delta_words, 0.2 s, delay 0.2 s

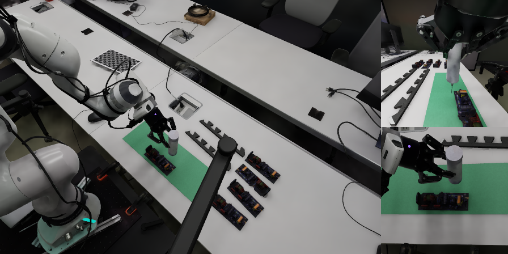R -81 791 465, 54 67 -52, -68 -1 -73, 42. Camera 977, 0 82 57, 100 0 0

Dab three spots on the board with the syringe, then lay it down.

R right 3 down 8 away 16 tipaway 16 tipleft 18 close 40
